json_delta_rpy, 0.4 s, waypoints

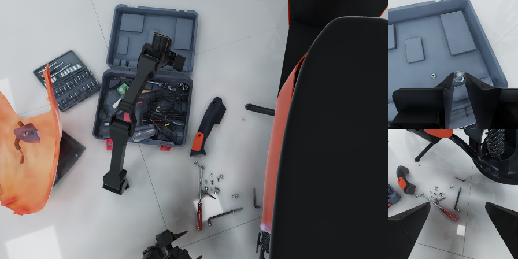R 177 -162 273, 76 2 -65, 2 -100 -1, 86. L 471 540 99, 45 36 -82, 62 -78 0, 13. Camera 296 23 1217, 9 15 -98, 86 -51 0

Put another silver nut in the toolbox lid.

{"right": {"position": {"x": 0.0, "y": 0.2, "z": -0.2}}, "left": {"position": {"x": -0.1, "y": 23.9, "z": -60.0}, "rotation": {"roll": -0.7, "pitch": 1.1, "yaw": 1.9}, "grip": 0.00}}
